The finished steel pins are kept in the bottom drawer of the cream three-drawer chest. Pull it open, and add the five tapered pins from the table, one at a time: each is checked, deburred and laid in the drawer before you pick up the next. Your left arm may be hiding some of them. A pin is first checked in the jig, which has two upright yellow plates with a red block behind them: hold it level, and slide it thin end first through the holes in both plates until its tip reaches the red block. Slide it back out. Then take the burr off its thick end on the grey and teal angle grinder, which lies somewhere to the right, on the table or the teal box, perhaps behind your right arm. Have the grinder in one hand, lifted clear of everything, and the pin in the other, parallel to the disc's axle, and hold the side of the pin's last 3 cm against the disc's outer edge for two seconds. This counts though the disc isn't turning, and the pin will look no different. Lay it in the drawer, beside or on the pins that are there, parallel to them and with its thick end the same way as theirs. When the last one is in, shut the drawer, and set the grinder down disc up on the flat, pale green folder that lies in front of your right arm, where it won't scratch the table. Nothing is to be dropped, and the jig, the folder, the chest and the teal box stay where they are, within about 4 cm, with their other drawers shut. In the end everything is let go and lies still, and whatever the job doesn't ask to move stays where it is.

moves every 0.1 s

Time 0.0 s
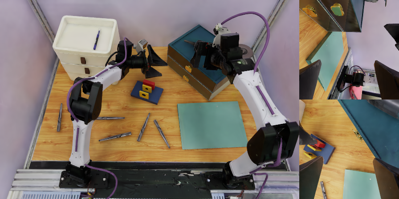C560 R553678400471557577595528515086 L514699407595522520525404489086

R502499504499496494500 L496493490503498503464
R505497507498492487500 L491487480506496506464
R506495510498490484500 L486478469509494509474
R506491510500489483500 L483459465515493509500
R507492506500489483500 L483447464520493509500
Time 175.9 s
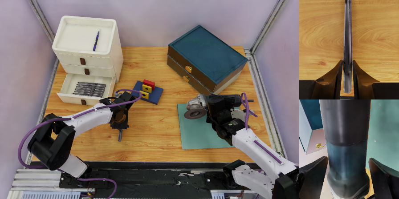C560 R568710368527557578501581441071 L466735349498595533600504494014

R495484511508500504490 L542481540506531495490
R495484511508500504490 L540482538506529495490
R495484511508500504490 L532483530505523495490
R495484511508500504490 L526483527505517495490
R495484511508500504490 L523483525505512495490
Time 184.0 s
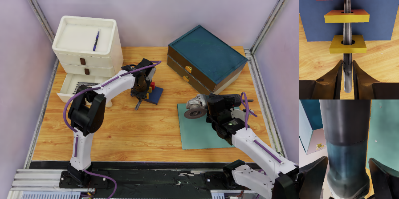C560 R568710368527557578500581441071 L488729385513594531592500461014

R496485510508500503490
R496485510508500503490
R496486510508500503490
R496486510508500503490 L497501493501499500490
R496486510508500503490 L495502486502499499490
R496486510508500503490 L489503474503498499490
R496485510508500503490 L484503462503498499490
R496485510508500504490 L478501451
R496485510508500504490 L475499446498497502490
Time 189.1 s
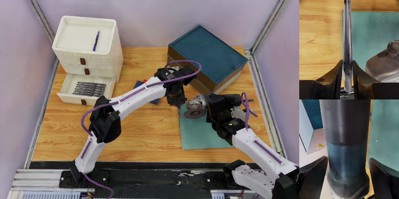C560 R568710368527556578500581441071 L530710367520591538597476507014

R495486510508500504490 L510500499501502500490
R496486510508500504490 L511500499
R496486511508500504490 L511500498
R495486511508500504490 L509500498
R494485511508500504490 L506500498
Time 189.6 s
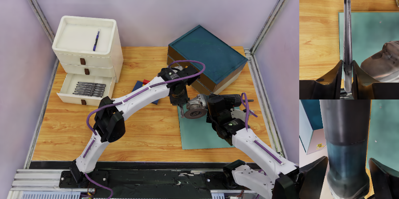C560 R569710368527556578500581441071 L533710367519591538597477506014

R494485511508500504490 L506499498
R495485511508500504490 L506498498
R495485511508500504490 L506498498
R495485511508500504490 L506498498
R494485511508500504490 L506498498
R495485511508500504490 L506498498
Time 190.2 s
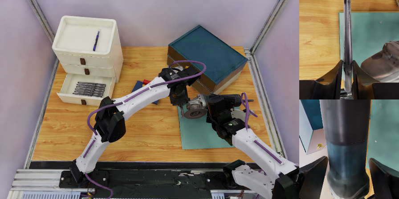C560 R569710368527556578500581441071 L533710367518591538597478506014

R495485511508500504490 L505499498
R495485511508500504490 L505499499
R495484511508500504490 L505498499
R495484511508500504490 L504499499
R495484511508500504490 L504499500
R494484511508499504490 L504499500
R494484511508499504490 L503499501
R494484511508499504490 L503499501
R494484511508499504490 L502499501
R494484511508499504490
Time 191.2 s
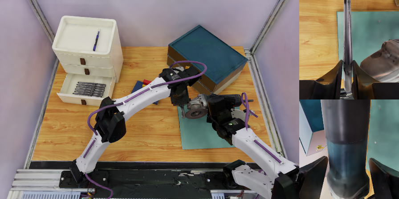C560 R569710368528557577500581441071 L534710367519590538597477505014

R493484510508499504490
R493484510508499504490
R493484510508499504490
R493484510508499504490
R493484510508499504490
R493484510508499504490
R493484510508499504490
R493484510508499503490
R493484510508499503490
R493484510508499503490
R494484510508499503490
R494484510508499503490
R494484511508499503490
R495484511508499503490
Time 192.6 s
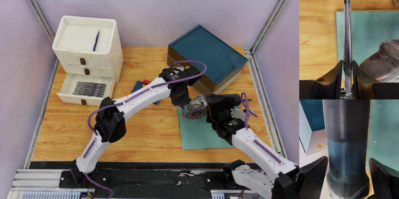C560 R569710368528557578500581441071 L534710367520590538597476505014

R495484511508500503490
R495484511508500503490
R496484511508500503490
R498484511508501503490 L494502497498500503490
R499484511508501503490 L494502497498501503490
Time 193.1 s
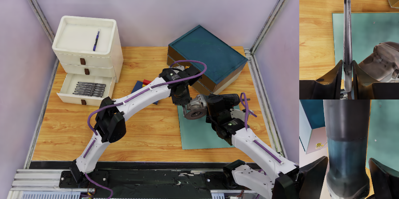C560 R568710368527557578501581441071 L536710367522589539596474506014

R498484511508501503490 L494502497498501503490
R498484511508501503490 L491502498498500503490
R498485511508501503490 L487503499499500503490
R498485511508501503490 L485502498
R498487510508501503490 L483500497499498502490
R498487509508501503490 L485491497500497500490
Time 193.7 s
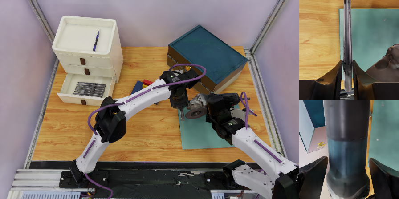C560 R568709368526556578501581442071 L533714365518592536597478506014

R498489509507501503490 L488480498501495498490
R498489509507501503490 L491477499502495497490
R498488509507501503490 L491479497502494498490
R498488509507501503490 L489484495501494499490
R498488509507501503490 L488487493500494501490
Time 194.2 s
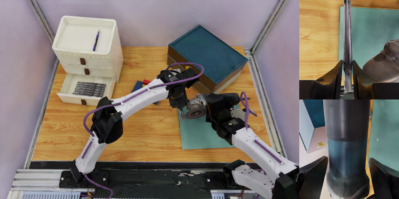C560 R568709368526556578500581442071 L532711364519591536596475512014

R498488509507500503490 L488489494501496501490
R498488509507500503490 L490489496501497502490
R497489509507500503490 L489490497502498502490
R496488509507500503490 L490489499502499502490
R495488508507499503490 L490489499502499502490
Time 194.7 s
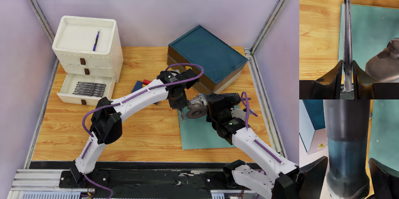C560 R568709368527556578500581442071 L532711363519591536596475514014

R495488509507499503490 L490489499502499502490
R495488509507499503490 L491490499502499502490
R495488509508499503490 L492493499
R495488509508499503490 L495498500
R495488509508499503490 L497504500
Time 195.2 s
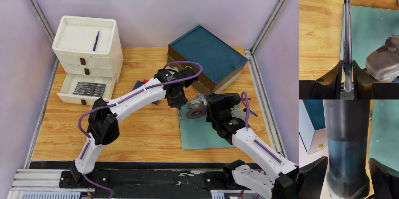C560 R568709368527556578500581442071 L530707363518591538596475514014

R495488509507499503490 L499506500
R495488509508500503490 L500506500
R495488509508500503490 L501505500
R496488509508500503490 L501504500
R497488509508500503490 L501504500
R497488509508500503490 L501504500
R496487509508500503490 L501504500
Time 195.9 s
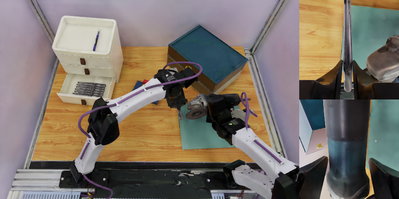C560 R569710368527557578500581441071 L529707363517591538596476515014

R496485510508500503490 L501504500
R495482511509500504490 L502503501
R495482512509500504490 L502502501
R496482512509500504490 L502502501
R496482512509500504490 L502502501
R495482511509500504490 L502502501
R494482511509500504490 L502502501
R494482511509500504490 L502502501
R495482512509500504490 L502501501
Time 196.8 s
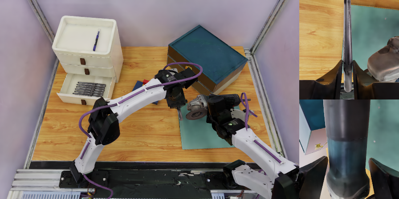C560 R569711368527557577501580440071 L529708363516591537596477515014

R496482512509501504490 L502499501
R496482511509501504490 L502497501
R495482511509500504490 L502497501
R495482511509500504490 L502497501
R496483511509500504490 L501497501
R495484511509500503490 L502497501
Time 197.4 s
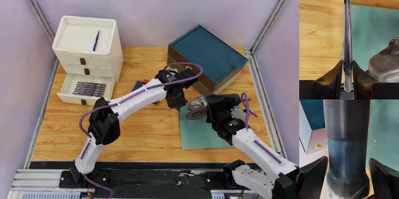C560 R569710368527557578500581441071 L529709363516591537596477515014

R495484511508500503490 L502497501
R495485511508500503490 L501497500
R496484512508501503490 L501497500
R496485511508500503490
R496485511508500503490
R496485511508500503490 L504499500
R496485511508500503490 L506499501
R496485511508500503490 L507499501
R495485511508500503490 L506503500
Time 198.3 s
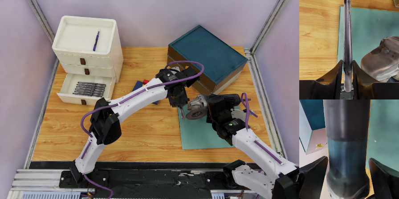C560 R569710368527557578500581441071 L532707364519590539595474514014

R495484511508500503490 L504506499
R495484511508500503490 L503506498498500503490
R496485511508500503490 L505505498
R495485511508500504490 L504503498
R495485511508500504490 L504502498
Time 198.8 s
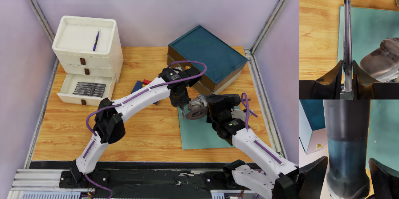C560 R569710368527557578501581441071 L533708364517591538596477514014

R495485511508500504490 L504502498
R495485511508500504490 L504501499
R495485511508500504490 L504501499
R495484511508500504490 L504501499
R495485511508500504490 L503501499
